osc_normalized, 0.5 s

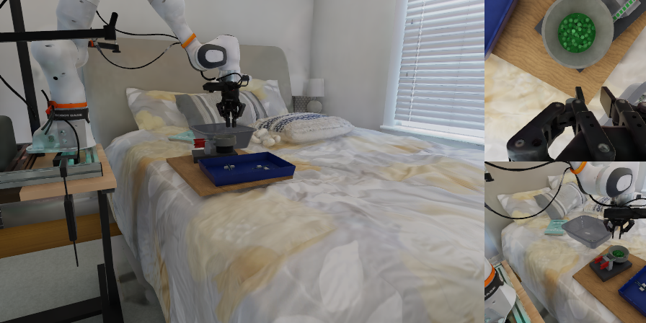R 597 -63 158, 2 -1 -100, -57 82 -2, 29. Camera 164 -1309 344, 35 90 -25, 93 -36 0

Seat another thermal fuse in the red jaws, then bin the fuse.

[0.005, -0.457, -0.007, 0.006, -0.018, -0.237, 0.37]
